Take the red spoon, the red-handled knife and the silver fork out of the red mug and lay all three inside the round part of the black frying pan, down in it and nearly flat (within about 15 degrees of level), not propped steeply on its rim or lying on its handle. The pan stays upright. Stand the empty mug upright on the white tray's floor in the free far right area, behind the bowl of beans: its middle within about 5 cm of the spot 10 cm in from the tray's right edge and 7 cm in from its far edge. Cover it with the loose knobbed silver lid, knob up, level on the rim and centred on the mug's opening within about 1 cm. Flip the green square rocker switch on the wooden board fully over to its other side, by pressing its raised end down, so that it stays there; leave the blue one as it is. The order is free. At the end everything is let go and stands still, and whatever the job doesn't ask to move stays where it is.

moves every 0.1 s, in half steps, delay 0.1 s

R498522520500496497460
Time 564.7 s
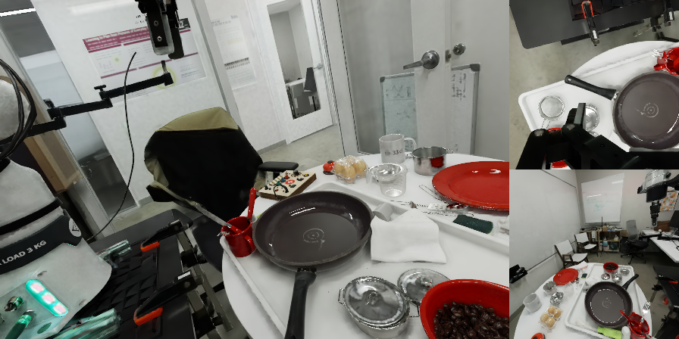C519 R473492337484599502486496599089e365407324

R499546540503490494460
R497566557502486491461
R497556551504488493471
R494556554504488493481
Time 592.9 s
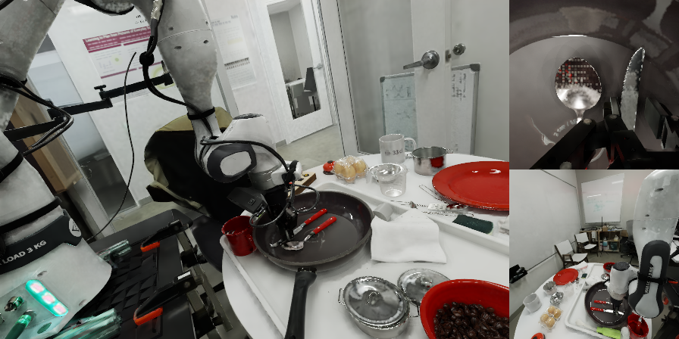C519 R489610398503600502445500584031e451444375

R497448497490486505515
R491424498486476506512
R484410499485470508500
R474398496481462509500
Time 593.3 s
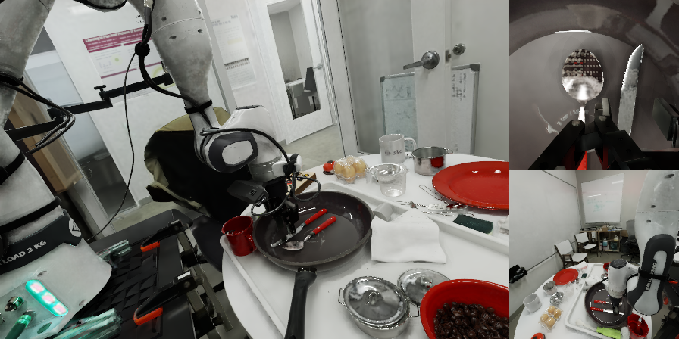C519 R490604398501600497441503581047e447440376

R468394490476456511500
R467398486475454512500
R467406489476456511500
R467416489479458511500
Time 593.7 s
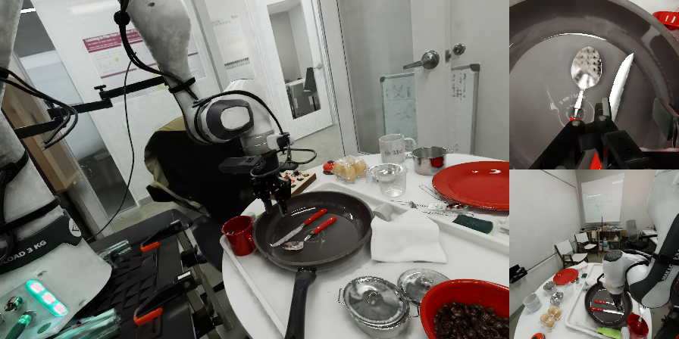C519 R486589398497599485427508567047e435429377

R467424486479458511500
R464434486479458511500
R461440486479458511500
R457450488481458512500
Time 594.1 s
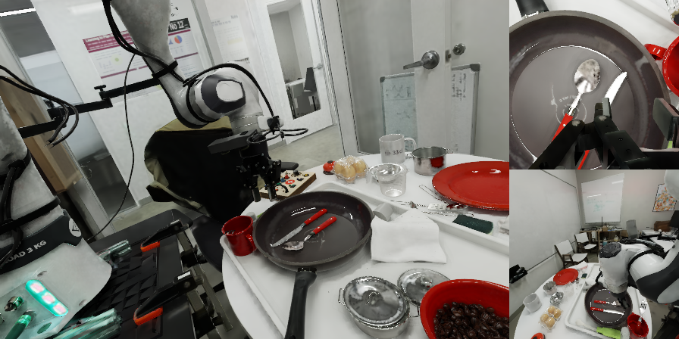C519 R481578397496596473415511551047e426421375

R453456489482458511500
R447466490482458511500
R443474489482460511500
R436482490481460512500
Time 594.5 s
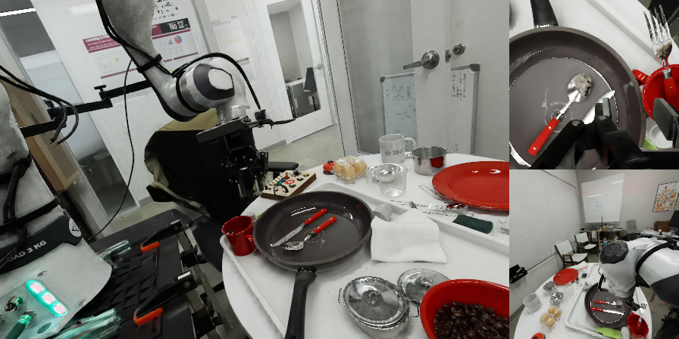C519 R473571395497592462406511534047e421417373

R432490492481460512500
R425498491479456514500
R422504491479456514500
R442504493485464511500
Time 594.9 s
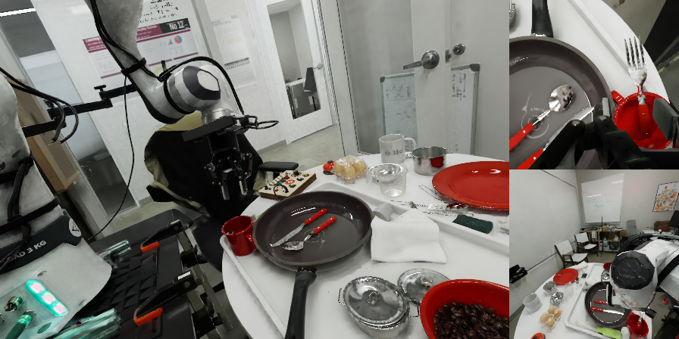C519 R461570393500586450401508513047e416416374

R454512488488468510500
R467518483488468510500
R478518485492474509500
R488526486493478507500
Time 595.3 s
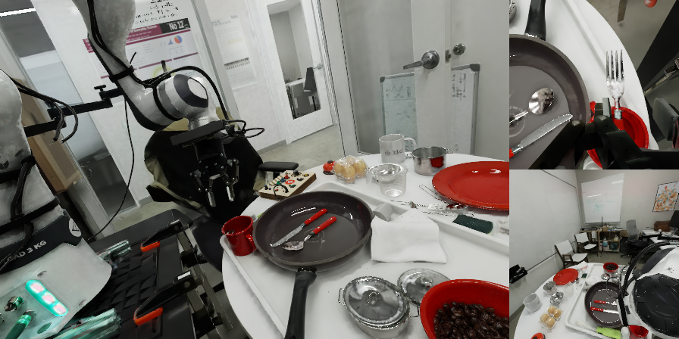C519 R454571391504583444400505499047e414416375

R498530487493482507500
R502534489495484506500
R504536490495486506500
R504536493497486506500
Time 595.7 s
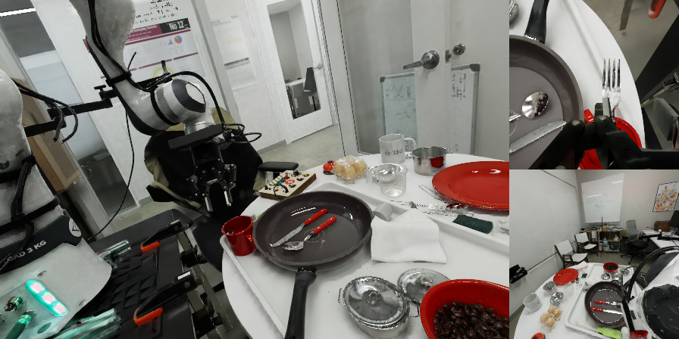C519 R454572388506581441400503494047e414417377

R504536496497486506500
R506536500499486507500
R506538500500488506500
R506534505502490504500
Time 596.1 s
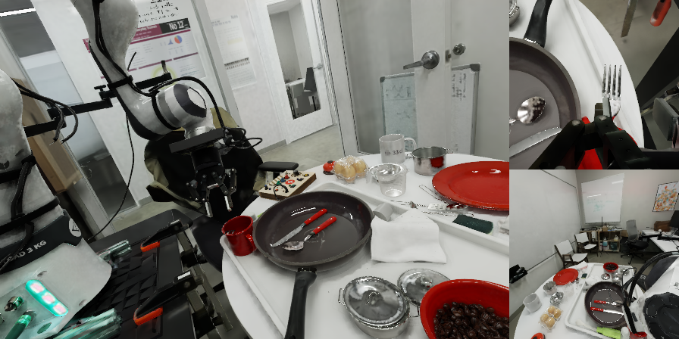C519 R453574385507579439400502491047e414418378

R506530508503490506500
R506526511504492504500
R508524512504492504500
R508524512504492504500
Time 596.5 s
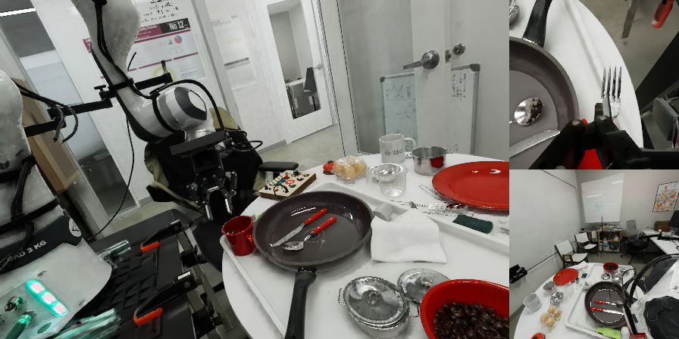C519 R453575385507579439401501490047e415419379

R508524512504492504500
R505520510503494503500
R505514507
R506508505
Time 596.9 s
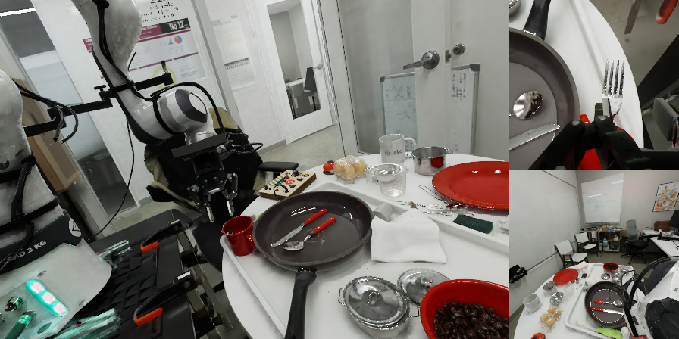C519 R453578386508580440401501487047e415420380

R506504505
R504500504
hold
hold
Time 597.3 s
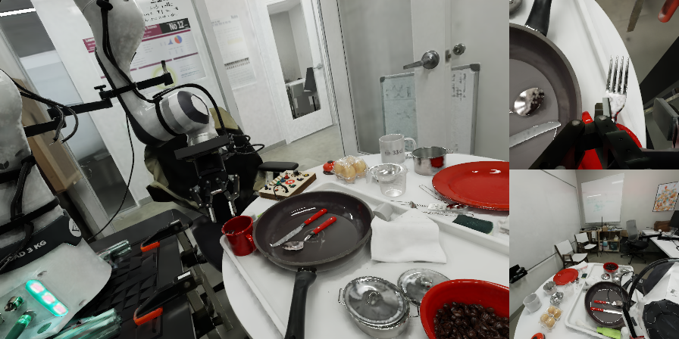C519 R454579386508580440401500486047e416421381

hold
R496498499
R497498497
R499498499
R499498499
R499498499
R499498499
R499498499
R499498499
R499498499
R499498499
R499498499
R499498499
R509520481500506500500
R520544467500512500500
R526560456500514500500
R525562461500512500500
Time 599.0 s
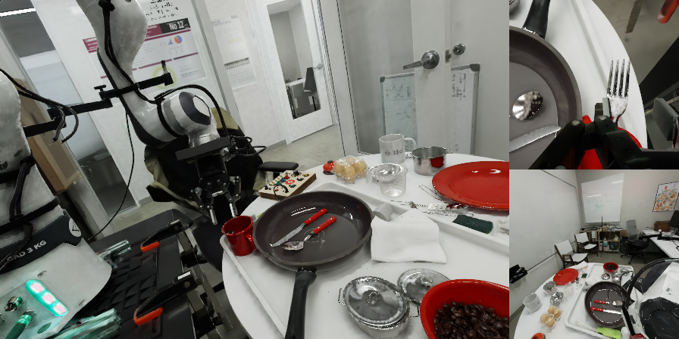C519 R455581383506579440401499490047e418423382

R518556471501506499500
R514540488
R513526501
R512514508503500497460
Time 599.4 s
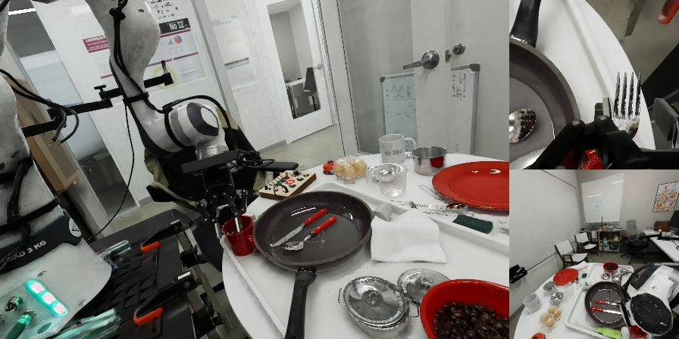C519 R456587378503579439400498492047e422426384

R513510509503500497460
R512510508503500497460
R510510507503500497467
R509510502503500497475
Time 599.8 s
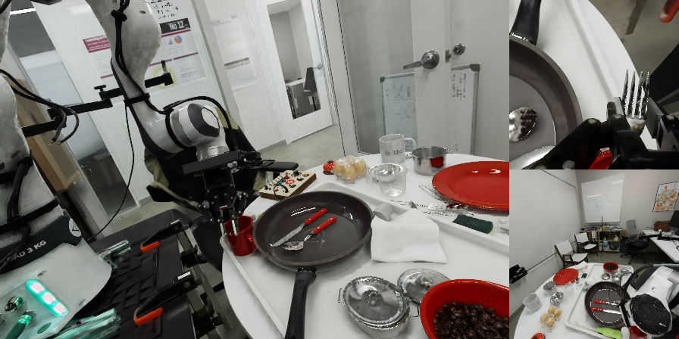C519 R457587379503579439400498492025e422427385

R506508503501500496476
R504506501500500497476
R501506501
R501506501
